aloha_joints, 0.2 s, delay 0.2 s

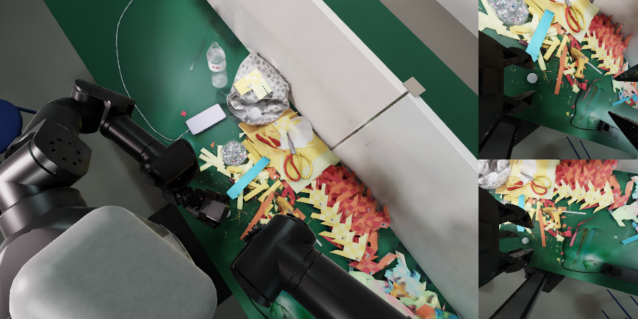R joints -113 -25 112 -134 81 -69 8, 246 -88 194, 0 0 -100, -97 -23 0, 56. L joints -17 52 -62 -140 63 63 33, 202 35 57, 25 -44 -86, -86 -50 0, 57. Camera 233 -11 940, 14 19 -97, 81 -58 0
[-0.305, 0.903, -1.074, -2.442, 1.099, 1.091, 0.577, 0.62, -1.968, -0.438, 1.962, -2.345, 1.411, -1.200, 0.148, 0.60]

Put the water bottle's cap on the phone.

[-0.304, 0.911, -1.120, -2.384, 0.992, 1.029, 0.493, 0.61, -1.968, -0.438, 1.962, -2.345, 1.411, -1.200, 0.148, 0.61]
